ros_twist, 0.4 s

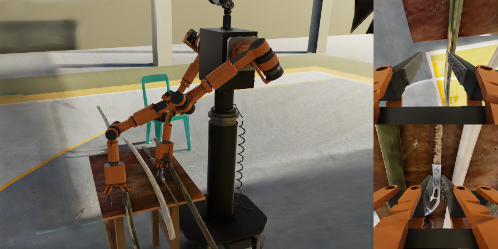R 340 -18 31, 14 1 -99, 99 6 14, 17. L 617 243 81, 0 1 -100, -100 9 0, 51. Base. Camera 771 1537 911, -32 -88 -34, -94 35 0

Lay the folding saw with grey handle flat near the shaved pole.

right_twist: {linear: {x: 0.008, y: -0.005, z: -0.023}, angular: {x: 0.00, y: 0.00, z: -0.01}}
right_gripper: {position: 0.000}
left_twist: {linear: {x: 0.000, y: 0.000, z: 0.000}, angular: {x: 0.00, y: 0.00, z: 0.00}}
left_gripper: {position: 0.053}
cmd_vel: {linear: {x: 0.000, y: 0.000}, angular: {z: 0.000}}
